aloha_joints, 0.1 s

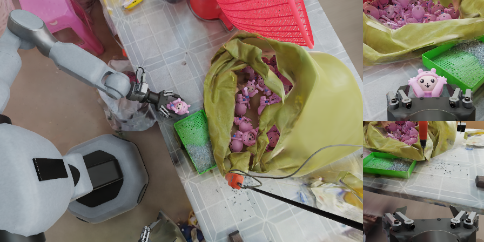R joints -117 72 71 135 24 -32 -38, 298 -330 101, 79 23 -58, 27 -96 -1, 90. L joints 25 -33 40 -106 -63 14 -16, 533 96 27, 69 -49 -54, -58 -82 1, 76. Camera 441 -126 1054, 7 16 -98, 92 -39 0
[0.443, -0.568, 0.703, -1.852, -1.098, 0.237, -0.282, 0.85, -2.043, 1.251, 1.242, 2.357, 0.424, -0.553, -0.666, 1.00]

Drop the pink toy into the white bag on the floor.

[0.439, -0.572, 0.702, -1.848, -1.104, 0.247, -0.278, 0.40, -2.043, 1.251, 1.242, 2.357, 0.424, -0.553, -0.666, 1.00]
